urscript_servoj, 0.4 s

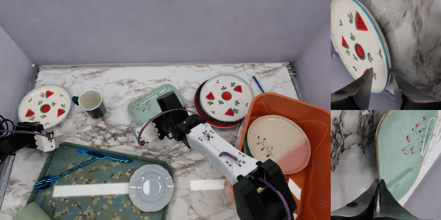R joints 32 133 102 -23 -10 -90, 501 4 40, 40 46 -79, 68 43 59, 4. L joints 26 117 71 -11 35 110, 468 462 29, 64 -31 -70, -74 -3 -67, 32. Camera 159 -2 772, 45 -1 -89, -1 -100 0
servoj([0.5574, 2.3173, 1.7832, -0.3936, -0.1817, -1.5768]) # right
rq_move(245) # right
servoj([0.4534, 2.0399, 1.2416, -0.1890, 0.6120, 1.9274]) # left
rq_move(164) # left

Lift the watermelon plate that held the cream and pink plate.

servoj([0.5592, 2.2401, 1.8064, -0.4763, -0.1736, -1.5724]) # right
rq_move(255) # right
servoj([0.4501, 2.0447, 1.2479, -0.1895, 0.6125, 1.9296]) # left
rq_move(166) # left
